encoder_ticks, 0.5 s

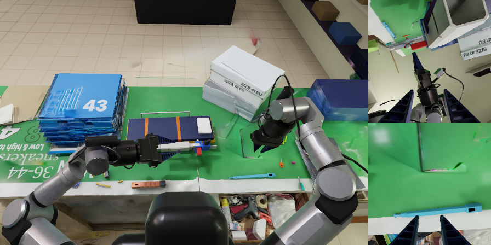R joints 62 -139 -76 -69 -121 89 -71, 422 -367 128, 7 7 -100, -12 -99 -8, 29. L joints -50 66 -24 -118 108 42 -47, 401 -8 202, 28 -89 -35, 94 18 29, 40. Camera -5 -1 922, 59 -6 -81, -4 -100 4
2750,463,1181,1261,669,3066,1240,29,1481,2794,1773,707,3272,2526,1514,40

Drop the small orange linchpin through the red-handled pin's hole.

2895,444,1222,1500,666,3027,1033,30,1481,2794,1773,707,3272,2526,1514,39
